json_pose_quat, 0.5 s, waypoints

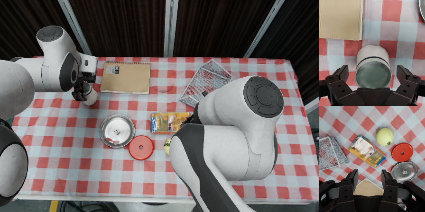R 403 -143 259, 24 20 -95, -64 77 0, 40. L 603 246 70, 0 0 -100, -100 0 0, 80. Camera 171 -43 896, 40 -1 -92, -1 -100 0
{"right": {"position": [0.403, -0.143, 0.259], "rotation": [0.146, -0.334, 0.930, 0.053], "gripper": 0.040}, "left": {"position": [0.603, 0.246, 0.070], "rotation": [0.000, 0.706, -0.709, -0.001], "gripper": 0.080}}

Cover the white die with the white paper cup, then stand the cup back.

{"left": {"position": [0.602, 0.246, 0.120], "rotation": [0.000, 0.706, -0.708, -0.001]}}
